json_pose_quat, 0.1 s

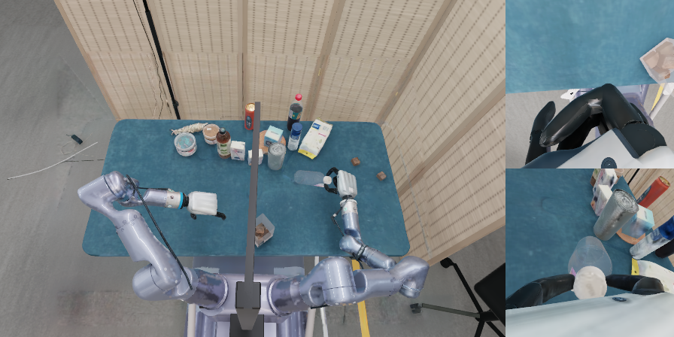R 459 -299 177, 42 68 -60, 90 -22 37, 31, tips -10 97 113, -24 125 139, -27 79 86, -39 82 70, -56 79 65. L 272 163 187, -24 -4 -97, -1 -100 5, 95, tips 14 76 133, 26 159 138, 30 80 88, 41 82 68, 57 79 64. Camera -136 0 1289, 50 0 -87, 4 -100 2
{"right": {"position": [0.459, -0.299, 0.177], "rotation": [0.121, -0.653, -0.611, -0.431], "gripper": 0.031, "thumb": [-0.010, 0.097, 0.113], "index": [-0.024, 0.125, 0.139], "middle": [-0.027, 0.079, 0.086], "ring": [-0.039, 0.082, 0.070], "little": [-0.056, 0.079, 0.065]}, "left": {"position": [0.272, 0.163, 0.187], "rotation": [0.023, 0.992, -0.005, -0.123], "gripper": 0.095, "thumb": [0.014, 0.076, 0.133], "index": [0.026, 0.159, 0.138], "middle": [0.030, 0.080, 0.088], "ring": [0.041, 0.082, 0.068], "little": [0.057, 0.079, 0.064]}}

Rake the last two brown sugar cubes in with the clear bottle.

{"right": {"position": [0.458, -0.322, 0.174], "rotation": [0.125, -0.671, -0.572, -0.454], "gripper": 0.000, "index": [-0.024, 0.124, 0.139]}, "left": {"gripper": 0.101, "index": [0.026, 0.158, 0.138]}}
